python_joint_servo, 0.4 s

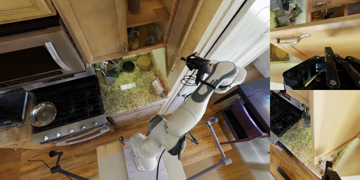R joints -75 9 11 -78 68 82 14, 469 -396 714, 79 50 -35, 40 0 91, 0. Camera 4 59 1400, 42 -11 -90, -25 -97 0
arm.servo_j([-1.314, 0.153, 0.194, -1.356, 1.191, 1.432, 0.242])
arm.gripper.move(0.000)

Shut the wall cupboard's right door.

arm.servo_j([-1.306, 0.106, 0.205, -1.416, 1.190, 1.453, 0.233])
